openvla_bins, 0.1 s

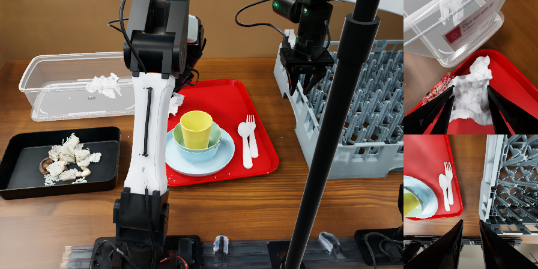R 221 -102 792, -1 75 66, 100 -2 4, 30. L -107 -115 993, -42 46 78, 56 -55 62, 55. Camera 626, 0 -75 -67

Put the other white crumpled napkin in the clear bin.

128 128 128 128 128 128 78 128 128 128 128 128 128 81
